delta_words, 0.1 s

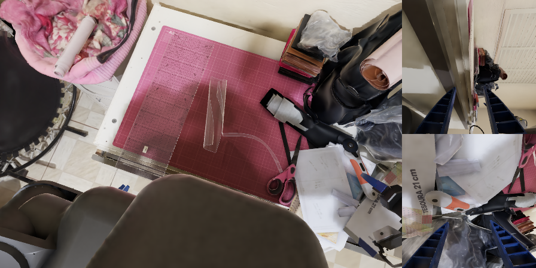R 452 644 15, -5 86 51, -87 -28 39, 68. L -231 759 -8, 65 5 75, 3 -100 4, 46. Camera 760, 0 98 21, 100 0 0

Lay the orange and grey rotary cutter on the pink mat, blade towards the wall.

R right 18 down 10 away 3 tipnear 5 ccw 19 tipright 10 close 7 L right 0 open 1
